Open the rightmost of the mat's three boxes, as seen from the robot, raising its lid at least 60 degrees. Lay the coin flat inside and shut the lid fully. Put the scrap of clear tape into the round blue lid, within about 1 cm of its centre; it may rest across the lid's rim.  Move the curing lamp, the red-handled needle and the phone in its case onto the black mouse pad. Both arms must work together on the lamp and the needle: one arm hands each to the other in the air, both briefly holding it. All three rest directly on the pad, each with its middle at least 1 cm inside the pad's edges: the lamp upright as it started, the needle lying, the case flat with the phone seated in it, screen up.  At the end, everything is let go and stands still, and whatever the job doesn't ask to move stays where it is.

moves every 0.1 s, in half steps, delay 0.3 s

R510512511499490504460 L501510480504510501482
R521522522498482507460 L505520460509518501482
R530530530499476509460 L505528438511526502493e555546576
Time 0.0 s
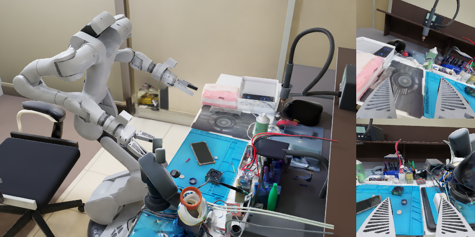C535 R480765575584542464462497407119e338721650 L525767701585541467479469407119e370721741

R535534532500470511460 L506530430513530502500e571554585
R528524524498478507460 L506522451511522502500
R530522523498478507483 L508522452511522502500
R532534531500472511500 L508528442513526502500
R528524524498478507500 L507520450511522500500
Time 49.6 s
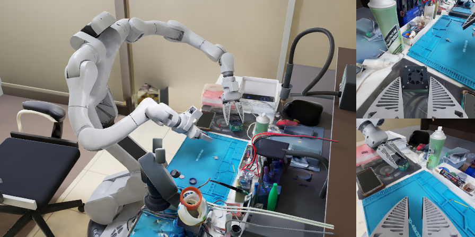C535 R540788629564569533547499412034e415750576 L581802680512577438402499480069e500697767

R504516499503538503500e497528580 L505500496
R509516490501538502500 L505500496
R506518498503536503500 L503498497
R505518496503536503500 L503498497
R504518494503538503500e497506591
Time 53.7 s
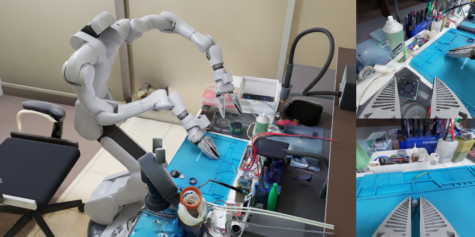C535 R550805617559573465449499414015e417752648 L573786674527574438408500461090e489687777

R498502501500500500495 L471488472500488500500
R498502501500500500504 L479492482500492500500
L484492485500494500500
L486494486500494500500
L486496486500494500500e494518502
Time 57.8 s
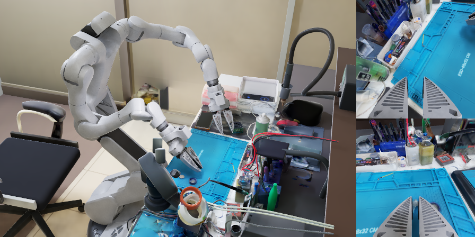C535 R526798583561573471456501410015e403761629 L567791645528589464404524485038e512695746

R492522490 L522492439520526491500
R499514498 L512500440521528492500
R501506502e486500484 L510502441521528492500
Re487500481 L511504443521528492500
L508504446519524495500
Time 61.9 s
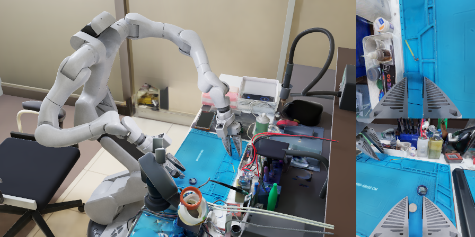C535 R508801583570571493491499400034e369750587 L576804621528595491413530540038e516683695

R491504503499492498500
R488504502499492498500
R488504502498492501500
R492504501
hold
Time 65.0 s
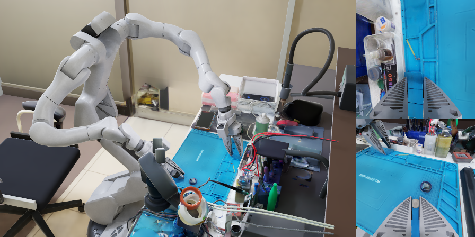C535 R508806584571570498499498400017e365746583 L577803621528596491413529540039e515683694

R499504503 L503486497
L498488501
L494488502
L489490504494502489500
L490490502488502479500
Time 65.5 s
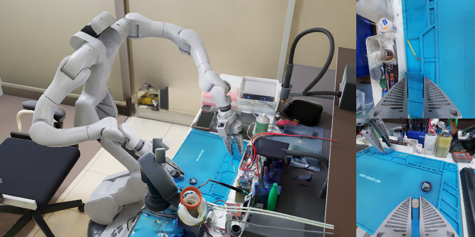C535 R508806584571570498499498400017e365746583 L577802620528596491413529540039e516682696

L486498509492502484500
L487504511492502484500
L491500505487504475500
L492508507488504479500
L493514509491502486500
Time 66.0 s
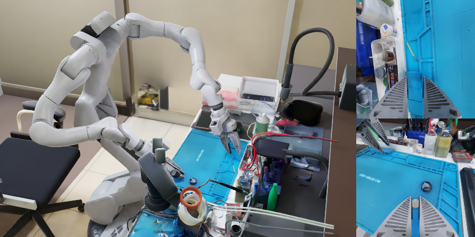C535 R508806584571570498499498400017e365746583 L575799620541589483420545540039e518685705

L501510504495500493500
L503510503
L506500500
hold
L499498496
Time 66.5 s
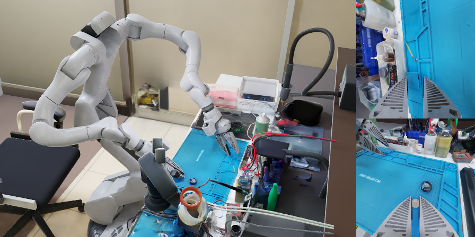C535 R508806584571570498499498400017e365746583 L574801622551583477426556538039e519691712

L501498496
hold
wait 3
R498500501501500502518 L503500497
R498498501501500502518 L507502495
R498498501501500502512 L507502495
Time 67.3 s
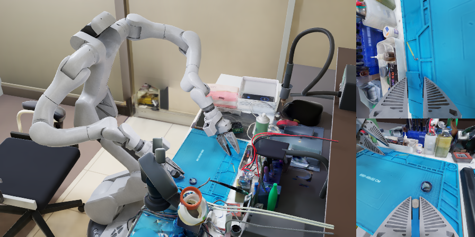C535 R508806584571570498499498400017e365746583 L574801621551583476427556538039e519691712

L506502498
R488484496 L504502499
R475470496 L503500501
R480480499
R491496499 L504496501
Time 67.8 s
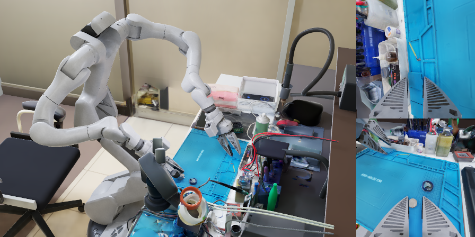C535 R507805585571571498499499400033e365746583 L576801620551582476427557538039e519691711

R499498496 L504494501
R501496496 L504492501
R501496496 L503492501
R501496496 L503490501e501482496
R501498496 L503490501499502496500e503486501
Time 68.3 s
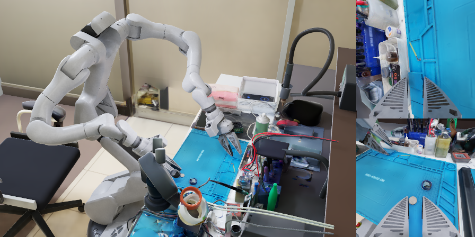C535 R505802585571571499499499400033e363745583 L576801620551583476427556538039e519691711

L507484495497502491500
L506486498493502486500
L505488502489504481500
L508490504487504477500
L510490505487502477500
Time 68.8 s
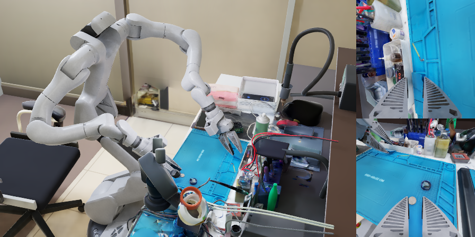C535 R505802585571571498499499400033e363745583 L578797618556578473431562538039e519691712

L512492504491502482500
L512496504494502489500
L511496502495500493500
L505500502
L506498500
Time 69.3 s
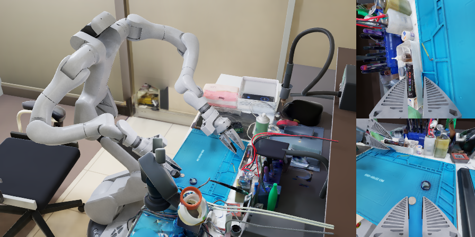C535 R505802584571571498499499400033e363745583 L581793618568564463445577533039e518697718

L510494498
L512492498
L511492496
L509496497
hold
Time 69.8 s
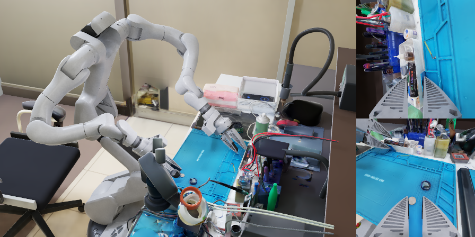C535 R505802584571571498499499400033e363745583 L583792618569562463446578531039e518698718

hold
hold
hold
hold
hold
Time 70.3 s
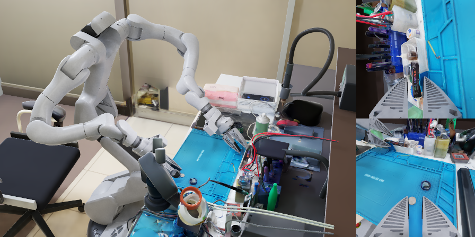C535 R505802584571571498499499400033e363745583 L584792617569562463446578531039e518697718

hold
R503502503
R508504505
R510506509
R511504507
R510504505
R510506505
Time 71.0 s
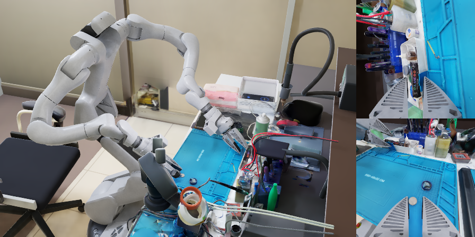C535 R506803586571571498499499400033e364745583 L584792617569563463446578532039e518697718

R508508505
R508510504
R507510502
R506506500
R506502500
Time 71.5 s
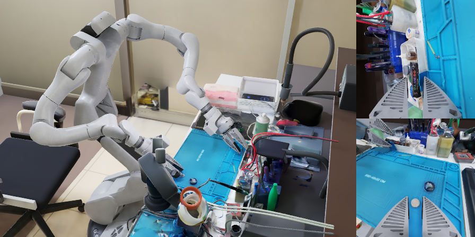C535 R507805587570571498499499400033e365747584 L584792617569563463446578532039e518697718

R505502502
R505502502
R500500500
hold
hold
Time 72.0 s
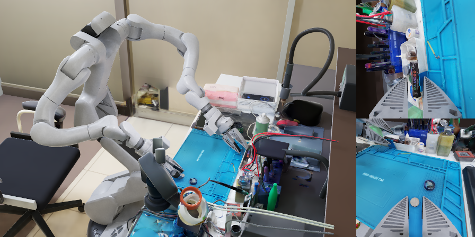C535 R508806587570571498498499400033e365747584 L584792617569563463446578532039e518697718

hold
R502500499500500500480
R502500499500500500480
R502500499500500500492
R500500500500500500495
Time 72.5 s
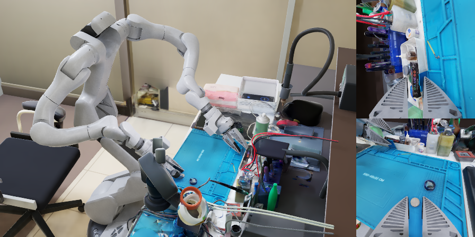C535 R507806587570571498499499400022e365747584 L584792617569563463446578532039e518697718

R500500500500500500495
R502500499500500500495
R502500499500500500505
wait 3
R503480503 L479482512
R506458506 L458464526
R535464513500502500500 L465468538494496506540
R558482526500504500500 L479478542488492513540
R570484530 L484488544488490513540
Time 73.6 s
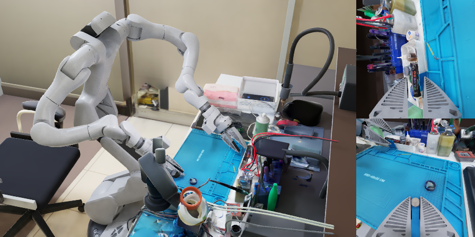C535 R508803587570571499499499400020e369749584 L579789619568563462446578532039e518696722

R574484528499504496500 L484498538488490515540
R572490529 L488502536487490517534
R572492529499504498500e579520512 L490502536485490518518
R548490514e554508497 L493506526491492512506
R550488514499504498500 L493506526493492509500
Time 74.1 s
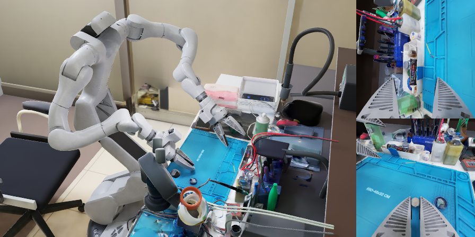C535 R523801595570571497496499400020e385756588 L575784627562567460434573519114e517696735

R561494527 L489502528488490513500
R570494534502504499500e575508518 L490502536487490517500e484490549
R549492518e548500504 L493506526491494512500e490486531
R553488517 L502494523490492508500
R561494527499504498500 L495496527488490513500
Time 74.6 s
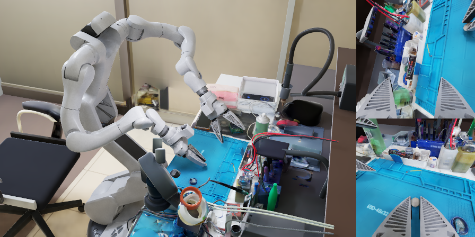C535 R536801602569572494493498400020e401759592 L571785633555571457423564507119e513696745

R571492532 L493498534487490516500
R549490523 L494504525493492511500
R550490520501504497500 L493504526493492511500
R561496527 L490500531488490515500
R500500500500500500500 L500500500500500500500
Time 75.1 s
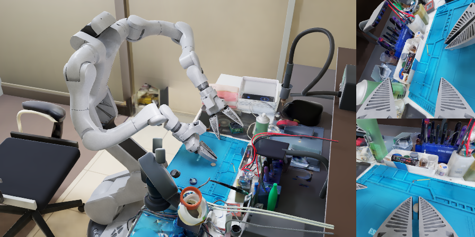C535 R549801608569572493491498400013e414759597 L570784639551572454417556496119e510693753

R500500500 L500500500500500500500
R504510505 L494498500
R508502510 L497502510
R503496503 L493508505
L492508503
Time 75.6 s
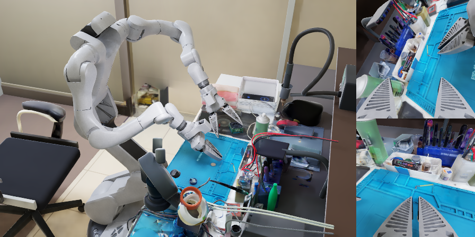C535 R554802610569572492491498400013e418759599 L570782640550572452415552491119e508693756

L492508503
L494508502
L496504501
L496502501
hold
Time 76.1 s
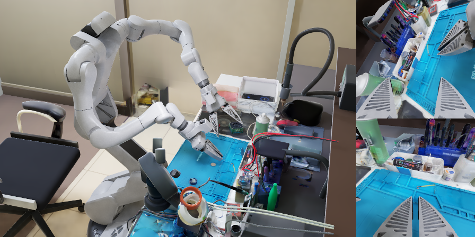C535 R554801610569572492491498400013e419759599 L570783641549573452415552491119e508693757

hold
hold
hold
R477498489500498500521 L493498522496496506500
R455496480502496499521 L487496541490492512500
R435498475500496500512 L486492556487490516500
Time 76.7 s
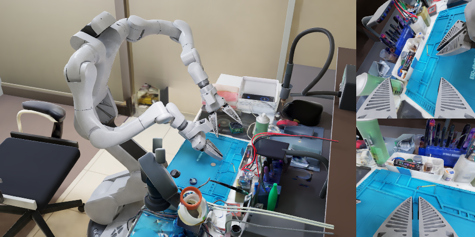C535 R554801610569572492490498400013e417759598 L569783641549573452415551491119e506692759

R425502474501494502500 L482494562487490517500
R430504479501494502500 L484494557488492515500
R431506474499494503500 L492496541491494510500
R428502477501494502500 L493496528494494506500
R434500477e428476448 L494496519496496506500
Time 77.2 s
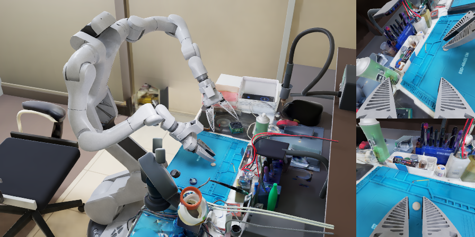C535 R541798605571570495494499400033e406759592 L564782653542574447410538480119e499688769

R438502482500494500500e430470447 L495494521496496506500
R440498471 L492496524495496508500
R458504485 L491496527493496509500
R482508498 L493494528492496507500
R496502499 L491494535493494509500
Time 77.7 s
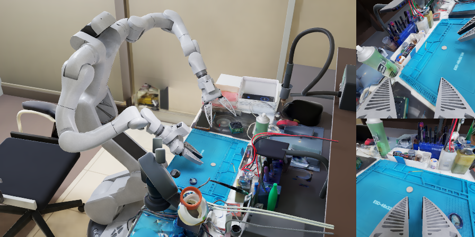C535 R526797599572570498498499400033e391755583 L562782659540574446408531475119e492684775

L487494539491494512500
L468520552491494516500e426536531
Re500492487 L447544566490492525500e419536534
Re500492487 L443542576489490528500e412532539
L443532583485488529500e400552547
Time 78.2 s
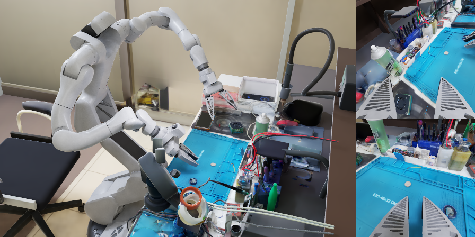C535 R524798599571570498498499400033e387753581 L564775664540571442408526470119e485683779

L442528587484488531500e395570551
L446534596486486531500e395578551
L455540599491484529500e405572543
L462546588494486525500e424560532
L467544548496492518500
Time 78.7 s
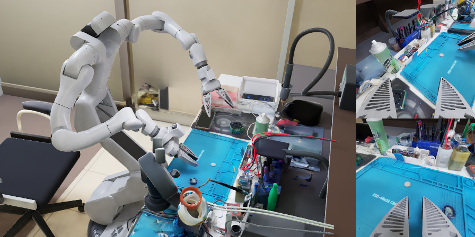C535 R524798599571570498498499400033e386752580 L559774669534569436407515466119e475691784

L486512520496496508500
L495504517498496505500
L495504517e484524504
L497502516497498503500e484526502
L500496511495498504500
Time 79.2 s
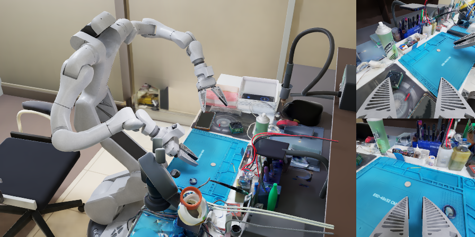C535 R524798599571570498498499400033e386752579 L553780681530570436409501459119e463701789

L500498511
L501500508
L499502504
L501500504
L503500503
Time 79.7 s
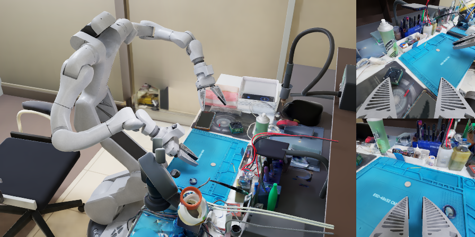C535 R524798599571570498498499400033e386752579 L552780684529570435409498458119e460703790

hold
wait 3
R521504510
R540508517
R554506514
R551504511
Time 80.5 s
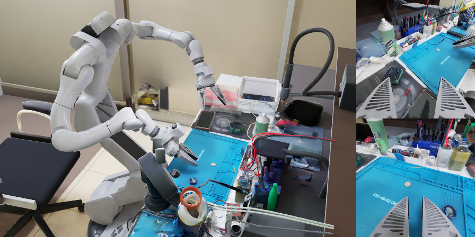C535 R525799600571571499499499400033e389753580 L552780684529570435409498458119e460703790

R544502510
R534504507
R520502503
R516502503
R517506505
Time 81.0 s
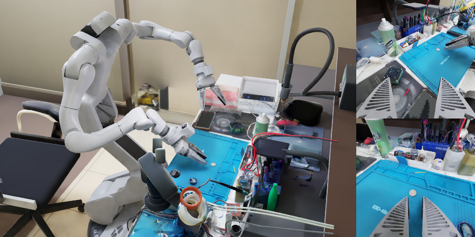C535 R536801604571570498498499400033e398756583 L552780684529570435409498458119e460703790

R514504503
R511502502e515498495
R511504500e512496493
R513500500
R513500502
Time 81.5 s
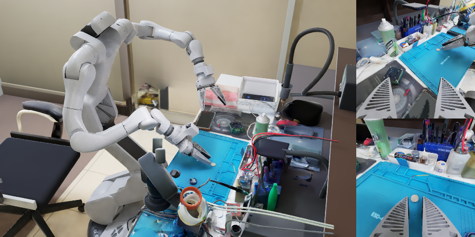C535 R540801606571571498499499400033e403756585 L552780684529570435409498458119e460703790

R511500502
R508500499
hold
hold
hold
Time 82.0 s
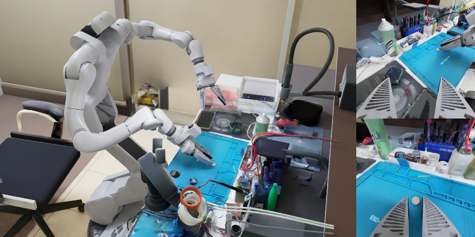C535 R542802606571571498498499400033e405756584 L552780684529570435409498458119e460703790

hold
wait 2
R504502501
R509504501
R508502499
R508502499
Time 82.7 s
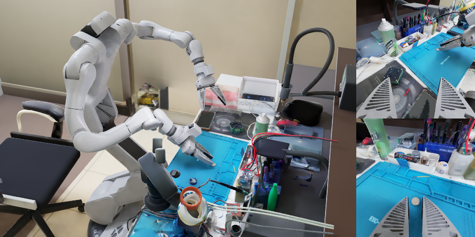C535 R543802606571571498498499400033e406756584 L552780684529570435409498458119e460703790

R511506500
R509504501
R506506500
R504510499
R502508499
